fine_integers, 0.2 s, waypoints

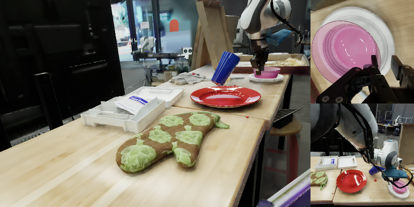R 479 -328 59, 4 -22 -97, -12 97 -22, 28. Camera -78 585 270, 82 -47 -32, -52 -85 -9
47947,-32776,5881,-1989,30941,-3513,2812

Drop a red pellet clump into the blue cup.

48073,-31716,9364,-1645,31088,-3427,6797
